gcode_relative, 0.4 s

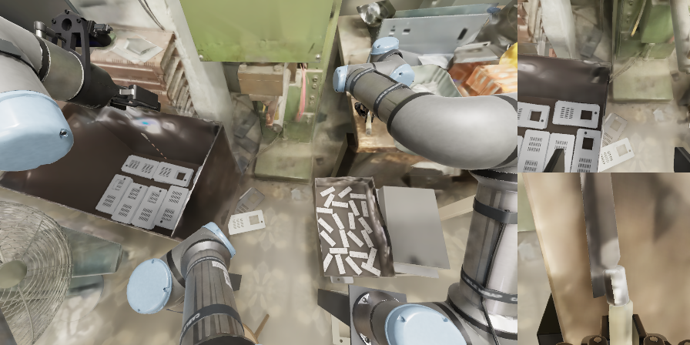R 748 -327 23, -12 -18 -98, -6 -98 19, 22. L 373 352 430, 49 0 -87, 0 -100 0, 88. Camera 64 -9 760, 44 15 -88, 15 -98 -9

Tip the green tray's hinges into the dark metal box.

T1 G91 G1 X0.8 Y0.9 Z7.2 A0.0 B0.2 C0.0 S35.8
